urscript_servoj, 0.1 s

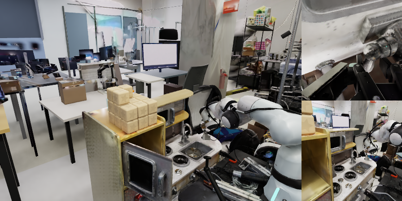R joints -19 89 -19 -46 100 129 -90, 783 -273 53, 71 41 -58, -18 89 41, 34. Camera -146 862 863, 73 -60 -33, -63 -78 0
servoj([-0.3396, 1.5505, -0.3272, -0.8059, 1.7473, 2.2429, -1.5762])
rq_move(157)

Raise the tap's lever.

servoj([-0.3417, 1.6179, -0.3375, -0.6961, 1.7455, 2.2794, -1.5357])
